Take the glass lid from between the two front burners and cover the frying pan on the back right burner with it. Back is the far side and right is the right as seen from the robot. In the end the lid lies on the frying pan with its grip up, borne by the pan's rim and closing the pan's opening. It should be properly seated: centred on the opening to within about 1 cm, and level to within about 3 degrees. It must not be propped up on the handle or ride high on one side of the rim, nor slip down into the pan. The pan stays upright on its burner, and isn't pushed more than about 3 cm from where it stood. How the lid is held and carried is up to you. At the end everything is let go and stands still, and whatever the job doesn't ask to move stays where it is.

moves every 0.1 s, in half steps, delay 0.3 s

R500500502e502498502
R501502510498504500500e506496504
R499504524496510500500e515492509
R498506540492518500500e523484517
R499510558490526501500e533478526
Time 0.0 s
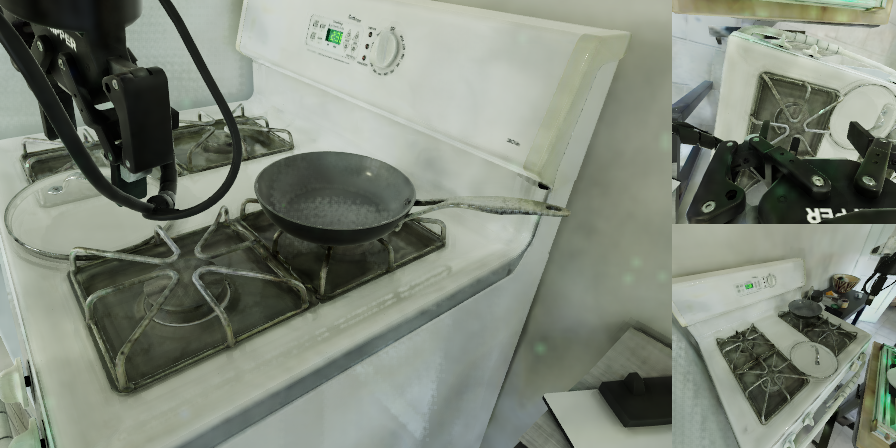C532 R456540328482597515424477561088e374447250

R498512574488532501500e542472536
R494516586488536501500e548468546
R491518597486540501500e553466553
R486520607486544501500e557464561
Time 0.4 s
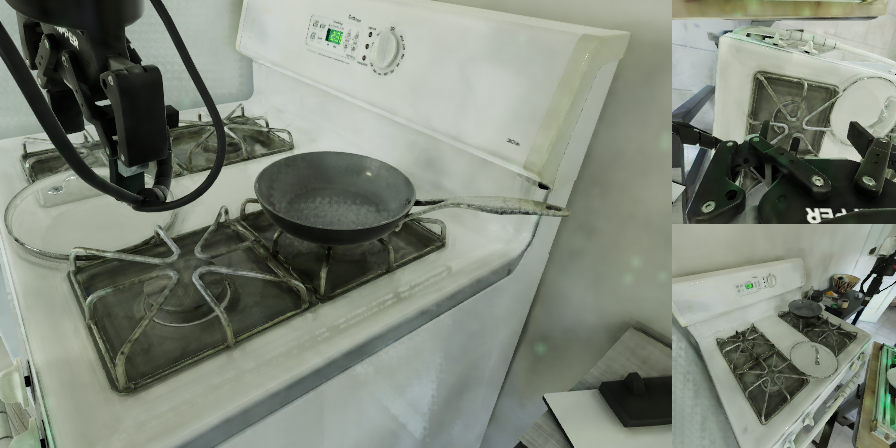C532 R455541335483598513432479570088e377446252

R478524613486546501500e558464569
R470528618486548501500e558466575
R460532620486548501500e554468579
R452536621488548501500e552472581
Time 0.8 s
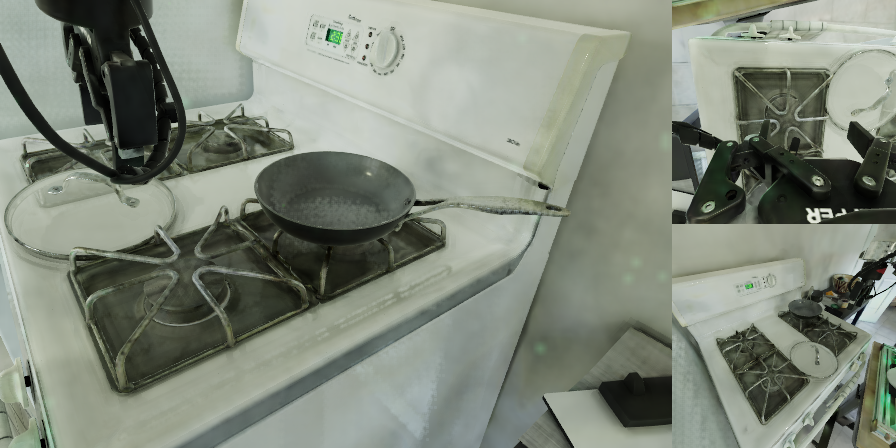C532 R452544347485598510446483582088e382442257

R444538617488548501500e546476584
R438538611490548501500e540480584
R433538606492546502500e534484580
R433536598492542502500e530488577
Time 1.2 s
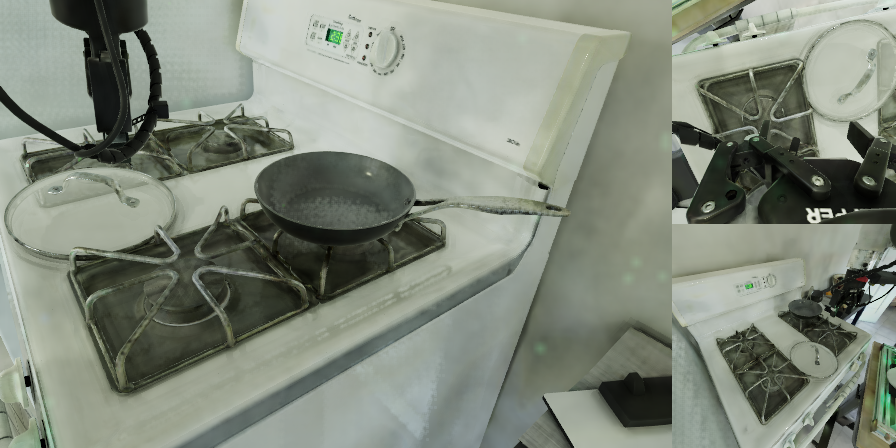C532 R444549363487599507466489593088e389439265

R434534588494538502500e526490571
R440532577496534502500e521492565
R447528565496530502500e515496555
R457522550498524502500e510496546
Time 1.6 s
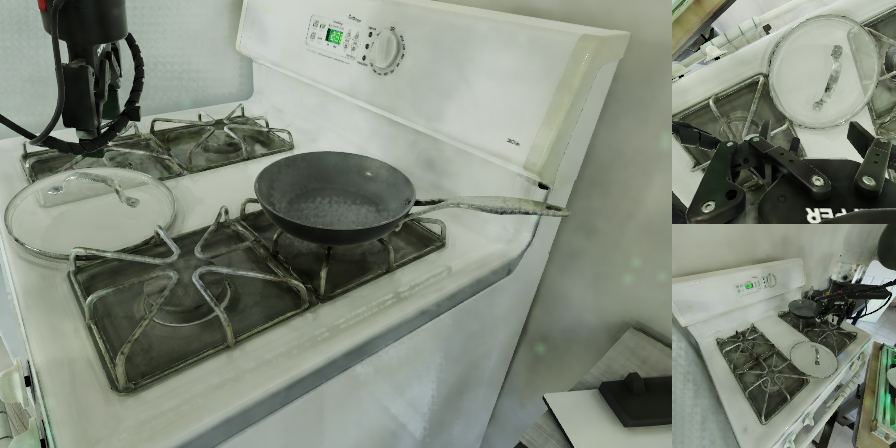C532 R432554376487599506486493599088e393437275

R472514538498518502500e508498534
R485506527500512502500e505500522
R495500520502508502500
R499498516502506500500
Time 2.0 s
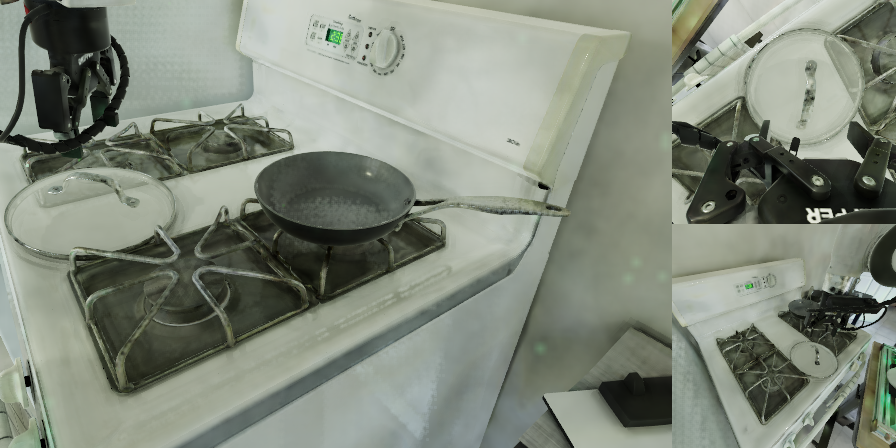C532 R425558383487599505497495600088e395436281

R499498514
R499498512
R499498512
R499500510
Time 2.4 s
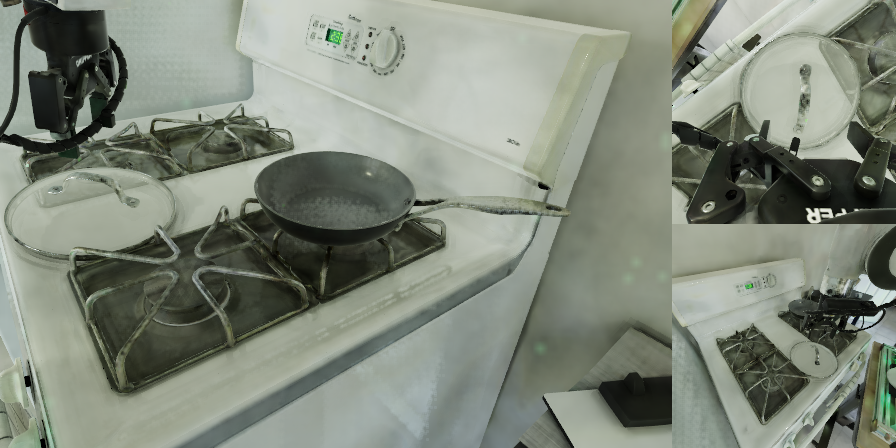C532 R424558384487599505499495600088e396436282

R498500508
R498502504
hold
hold
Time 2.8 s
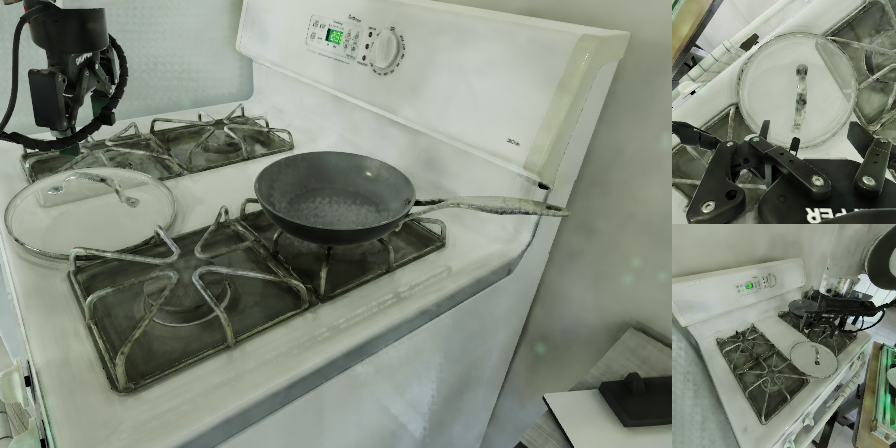C532 R424558385488599506500494600088e396436283

hold
hold
hold
R498528500498502500481
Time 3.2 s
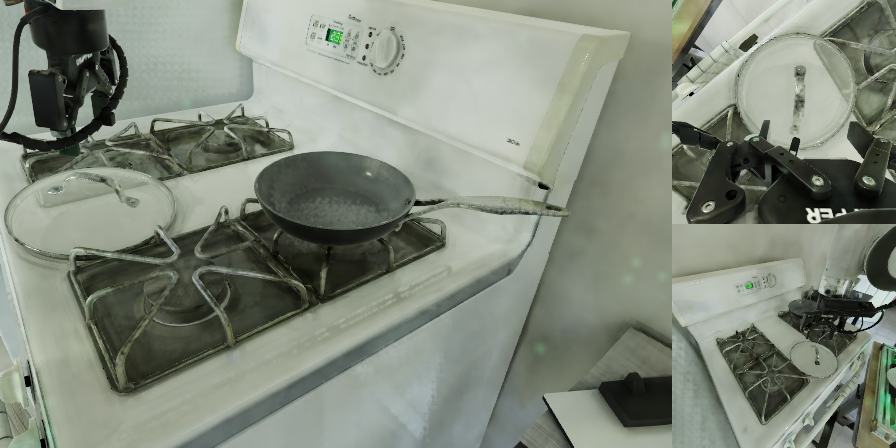C532 R424559386487599506501495600088e396436283

R494558500498506500481
R494562498496506500484
R492574496496504500476
R490578497498502500482
R492556496500500500472
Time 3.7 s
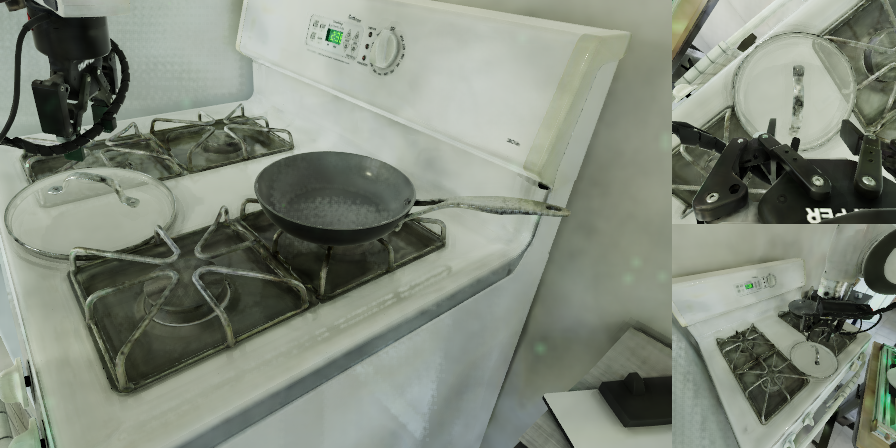C532 R424564386487599505503495600068e397436287

R492536494500498500482
R494516494500498500491
R496504494
R496498494
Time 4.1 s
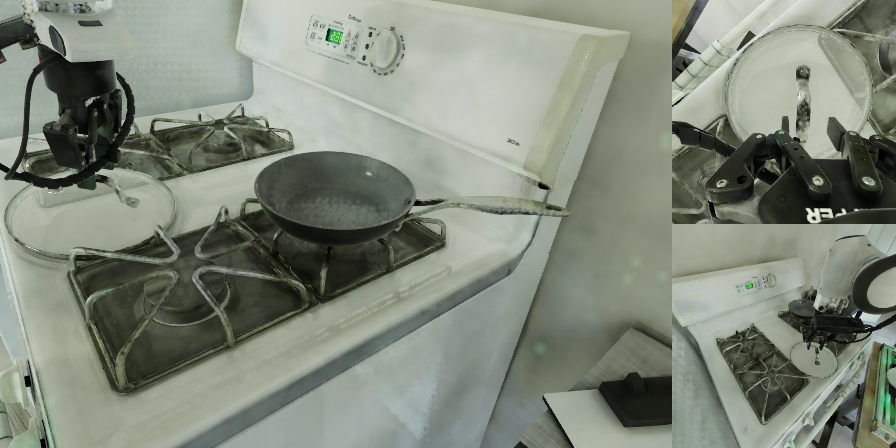C532 R423572386487599504504496600039e399436293

R496498494
R496498492
R498498492
R500498494
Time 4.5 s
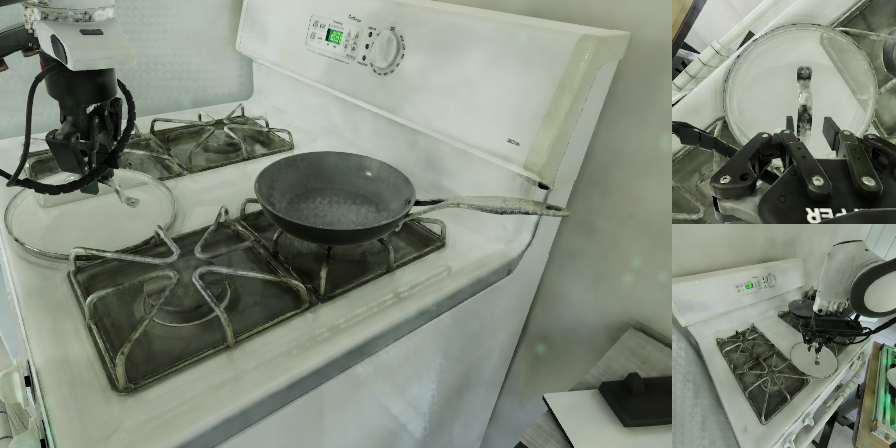C532 R423573387487599504504496600039e399436294

R502496494
R502496496500498500460
R502496498500498500460
R502498498500500500463
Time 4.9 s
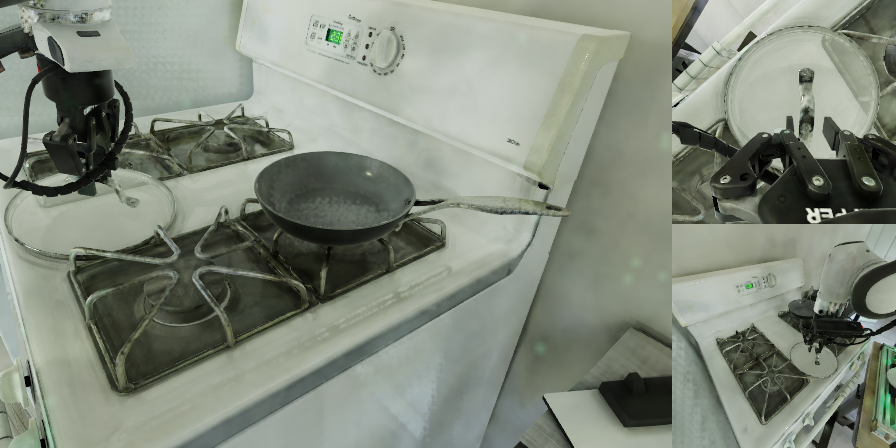C532 R422573386487599504503496600038e399436294

R502500500500500500473
R500500500500500500483
R500500502500500500484
R500500502500500500484
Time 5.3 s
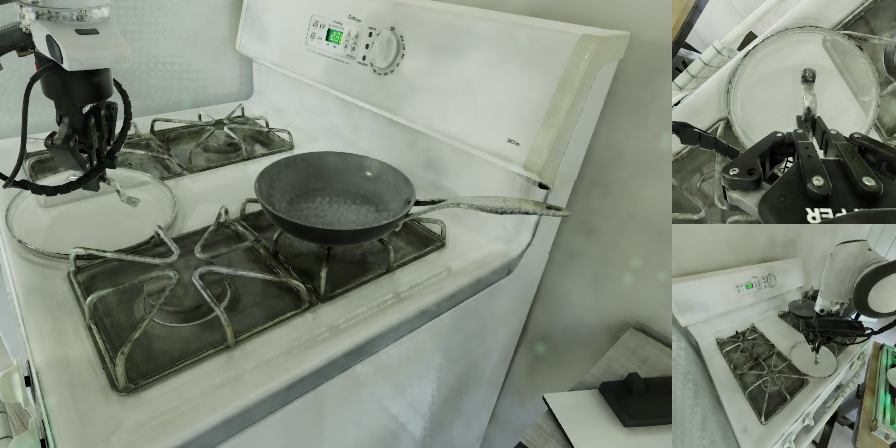C532 R422572386488599505503496600016e399436293

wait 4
R500472502
R500444502
R514416499496500498490
R528392501494500496490
R552378499492502492490
R572376498491504490490
R562408497492506492490
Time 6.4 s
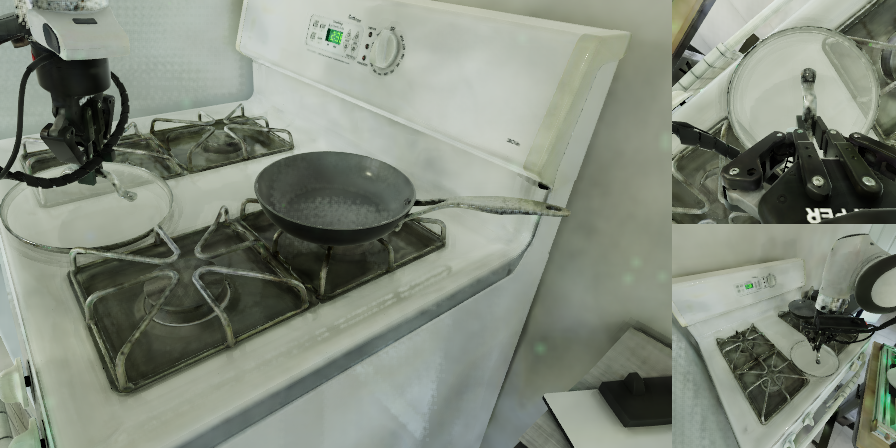C532 R423565385487599503501497600016e397436288

R544442498494506494490
R526470497494506494490
R516486497494504494490
R514488497494504496490
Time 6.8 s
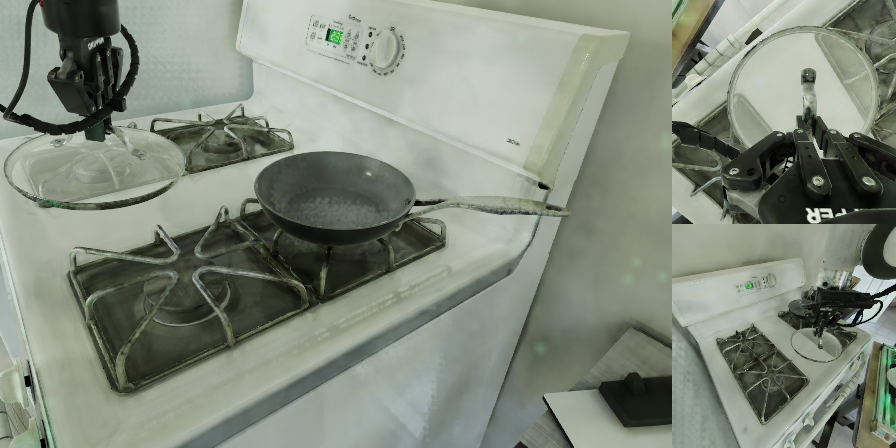C532 R429553385489599502501498600016e396436283

R512488499496504496490
R512488501496504496490
R510490503
R504492504
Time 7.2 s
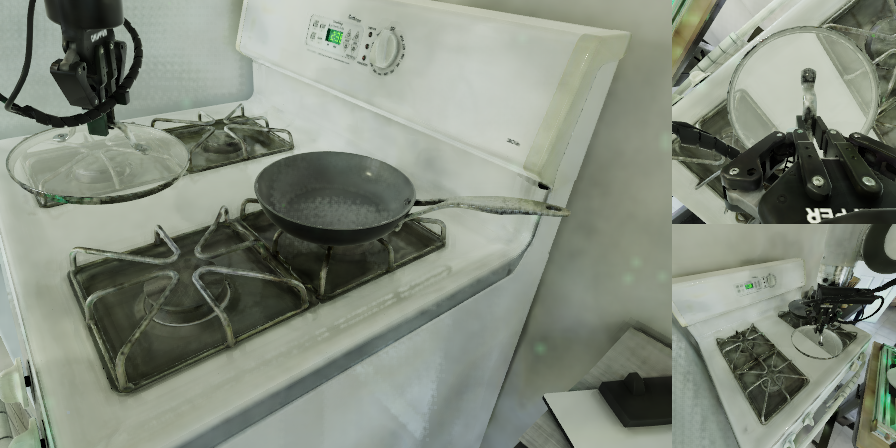C532 R430552385490599500502500600016e396436283

R500498504
hold
R498504502
R500504500
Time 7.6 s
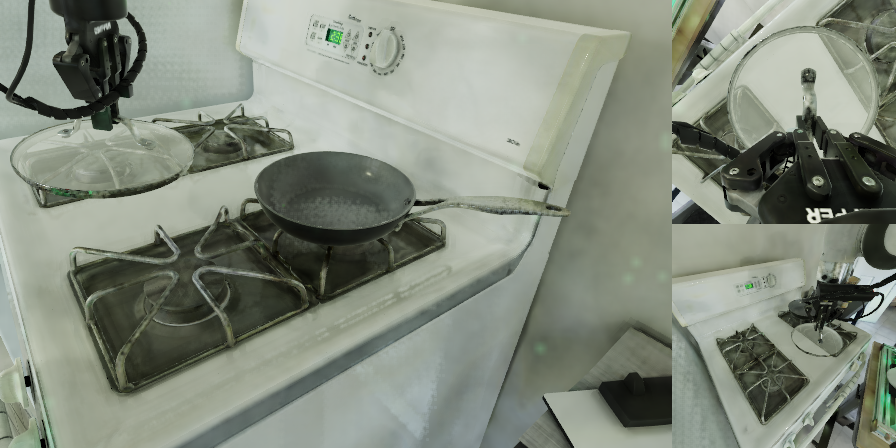C532 R431551385491600500503501600016e396436283

hold
hold
hold
hold
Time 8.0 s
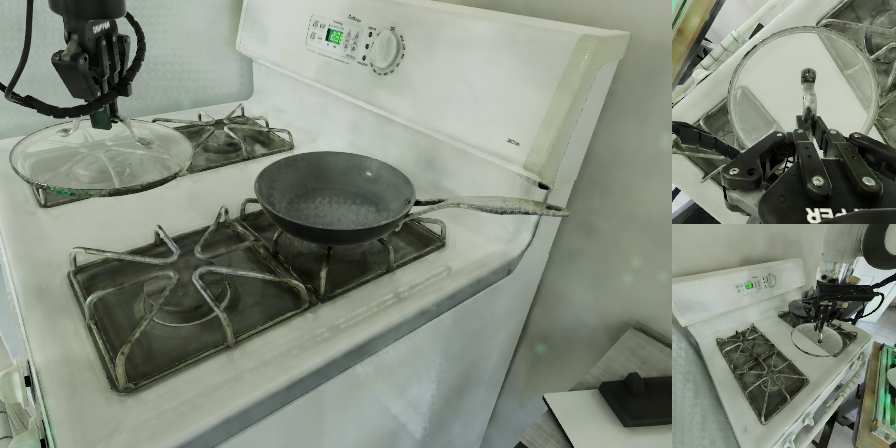C532 R431551385491600499503501600016e396436283

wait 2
R514496505e504500506
R553488515e513500525
R610478526e531502552
R676472529496498500490e552506579
R733470520494496500490e575512602
R771476504490496501490e594522615
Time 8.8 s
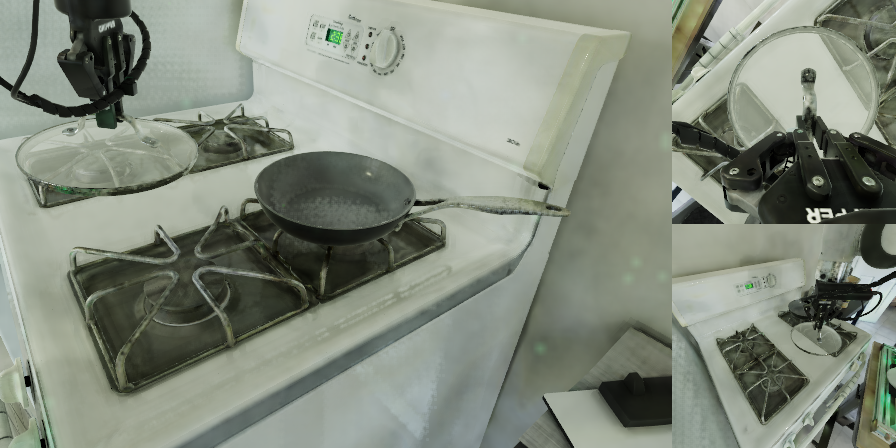C532 R436549386492600500504500600016e398436286

R702490499492496502490e577520592
R700496486490494501490e581526588
R685498474488492501490e578532578
R676494465488492499490e576532568
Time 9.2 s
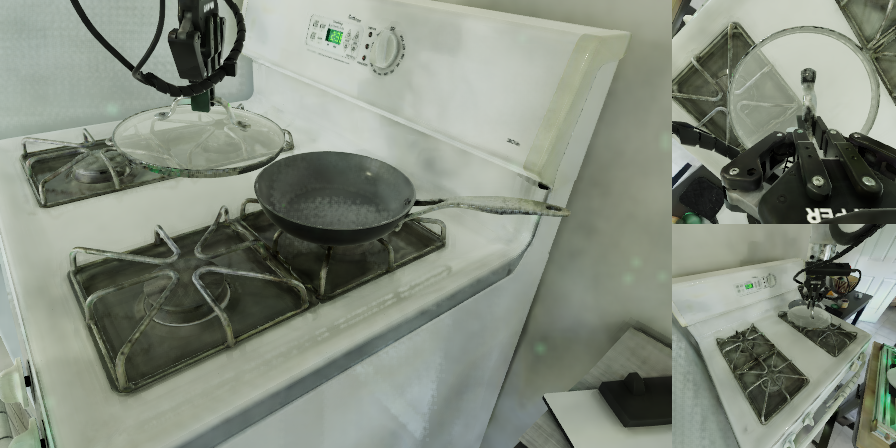C532 R474544386493600498506503600016e407438297

R642494467492494500490e563528551
R585498482494494500490e542520534
R536500498496494502490
R504498508498492502490
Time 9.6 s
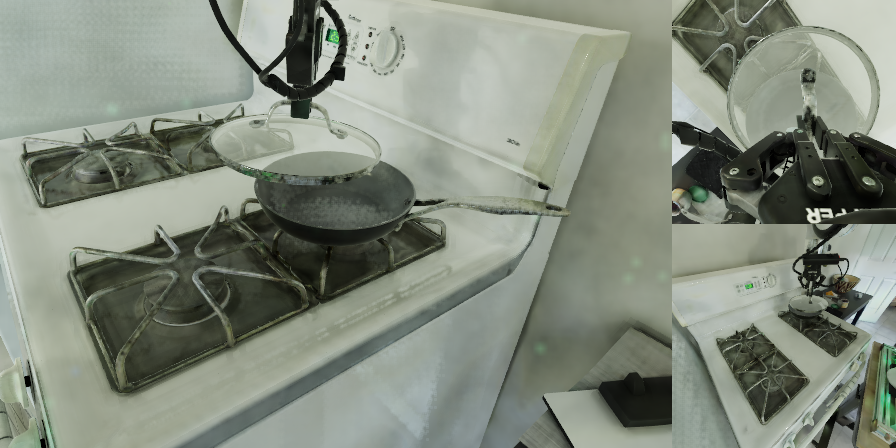C532 R497544380494600493506507600016e415441305

R494496508498492502490
R492494504500494502490
R492496502500494502490
R494498502
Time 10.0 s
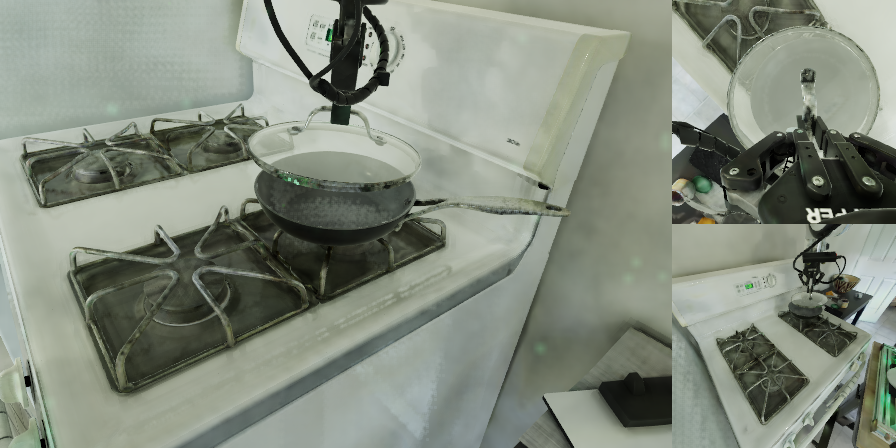C532 R503544380494599492505508600016e419443308

R496498500
hold
hold
hold
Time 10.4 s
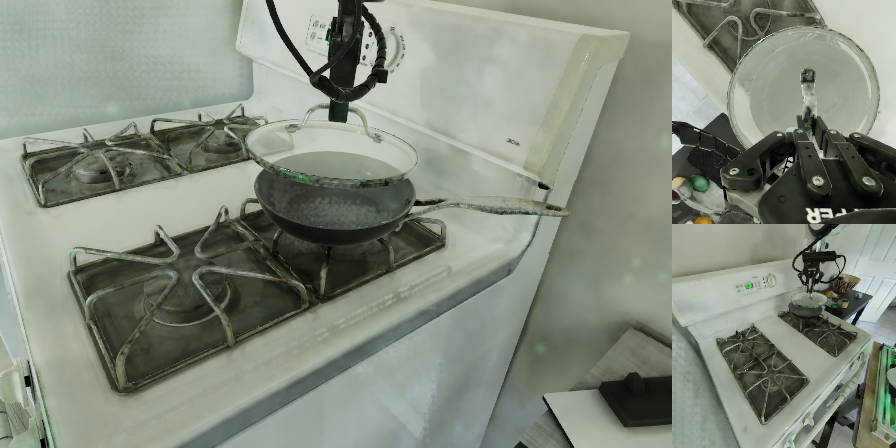C532 R502544380494599491503509600016e419443308

hold
hold
hold
hold
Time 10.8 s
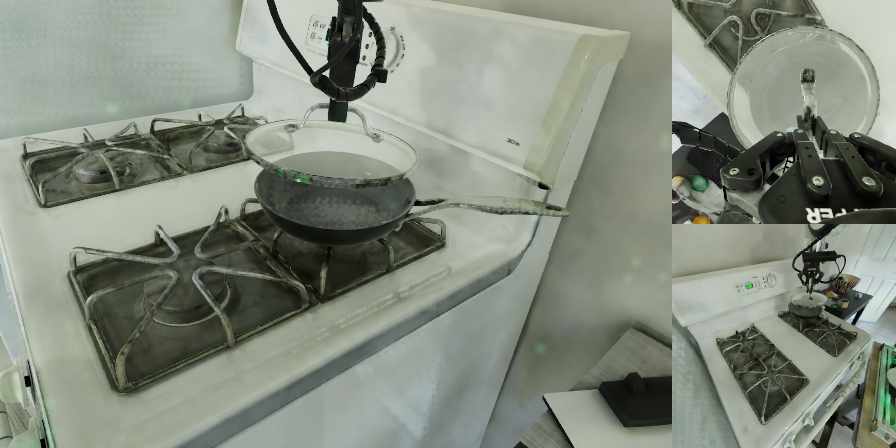C532 R502544380494599491502509600016e419443308

hold
R496526504
R496548508
R496566508
R499566510
R505558512
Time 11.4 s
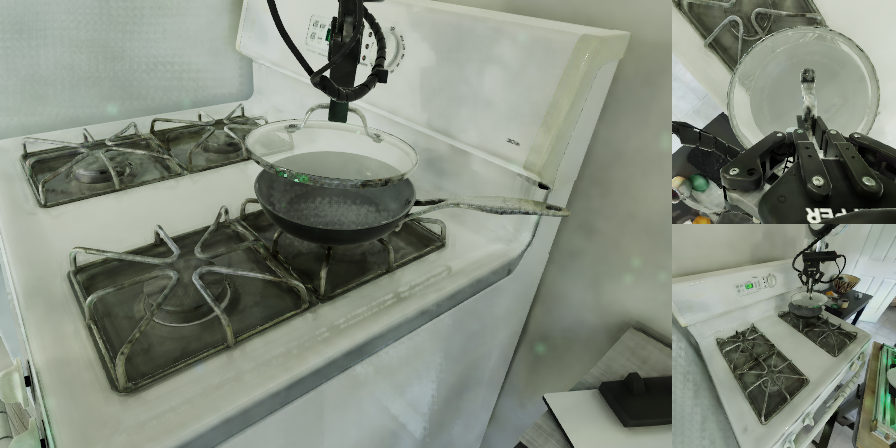C532 R502544380493599491502509600016e420443309

R511548513
R517532517
R521522521
R521514521
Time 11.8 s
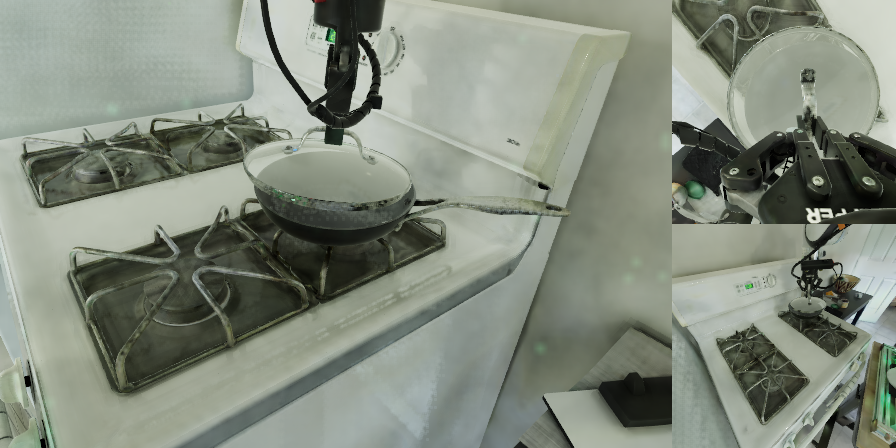C532 R501552381492599490502510599016e421444311

R521516519506500494490
R517522515508500492490
R513522511508500492490
R506524506510500491490
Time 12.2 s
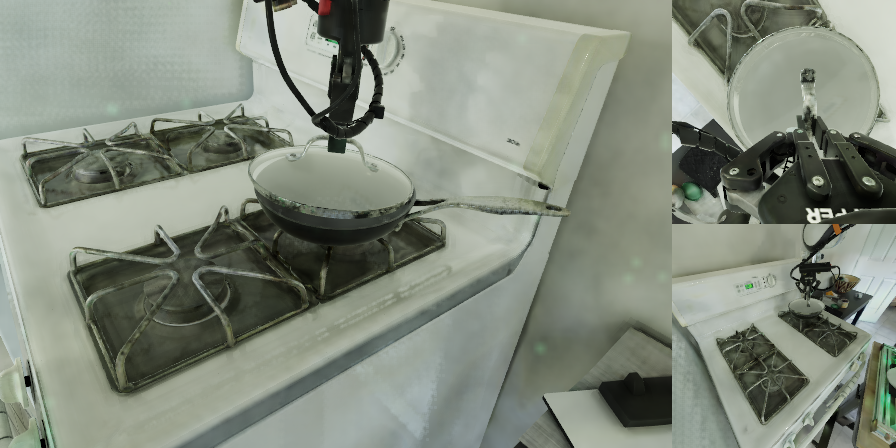C532 R503554382493599491502509600016e422445313

R500526500509500489490
R498522500510500491490
R496514498508500494490
R494510496506500496490
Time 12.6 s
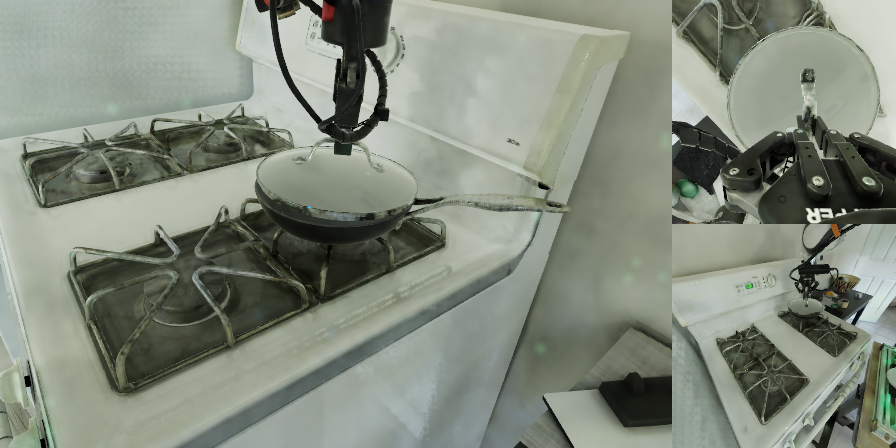C532 R505556384496600494503506600016e423445313

R494510496506500496490
R496508496
R496508496
R496508496
